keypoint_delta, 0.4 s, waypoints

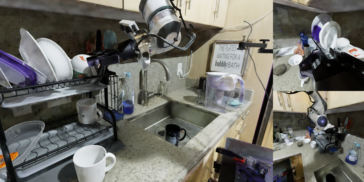R -161 74 568, -92 26 -29, -33 -12 94, 41. Camera 470, 0 30 95, 100 -2 0

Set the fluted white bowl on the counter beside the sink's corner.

R415506488497500508502502497
